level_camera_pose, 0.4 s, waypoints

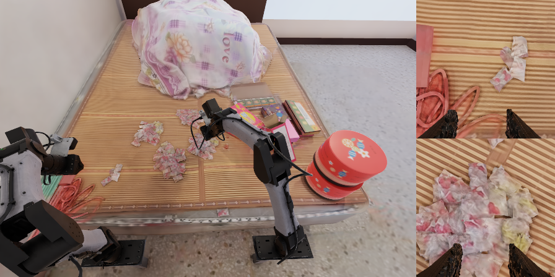R 16 710 585, -22 89 40, 88 1 48, 39. L -479 619 344, -2 91 42, 100 0 7, 39. Camera 801, 2 78 62, 100 -2 0
R504678396478589540588501548039 L380655336498591542600500507039

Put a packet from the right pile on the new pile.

R502679396477589538586501550039
